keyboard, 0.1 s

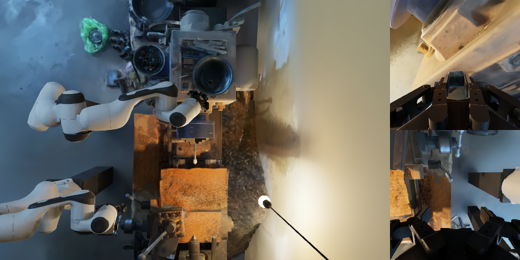R -370 1672 -392, -5 100 1, -100 -5 2, 85. L 89 1651 165, 38 84 38, -71 0 71, 25. Camera 1981, 3 100 0, 100 -3 0

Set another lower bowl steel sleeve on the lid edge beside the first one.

L> f1 z11
